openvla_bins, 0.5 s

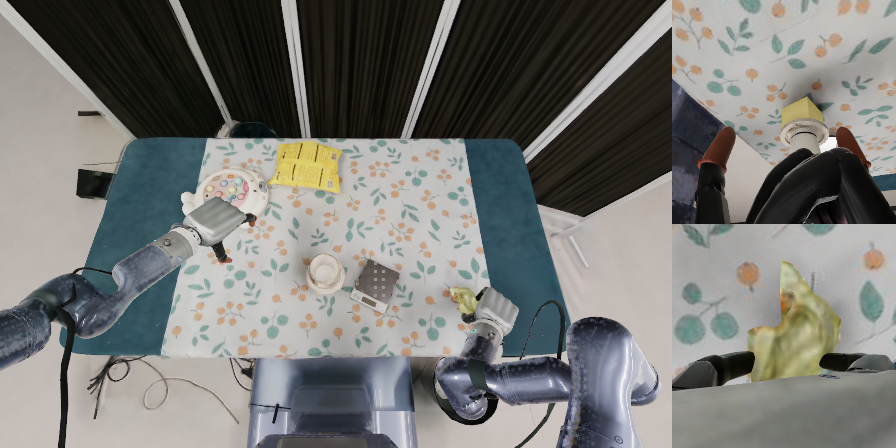R 352 219 759, -22 19 96, 69 -66 29, 48, tips -11 87 128, -23 130 145, -27 74 91, -40 77 73, -56 76 66. L -224 40 671, 38 52 76, 42 -83 36, 84, tips 27 64 143, 42 143 154, 35 73 86, 44 77 67, 58 79 57. Camera 847, 0 -39 -92

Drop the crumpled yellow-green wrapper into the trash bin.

149 157 117 126 131 128 1 128 129 127 128 128 128 128 128 128 128 128 128 128 128 128 128 128 128 128 128 128 227 128 128 128 128 128 128 128 128 128 128 128 128 128 128 128
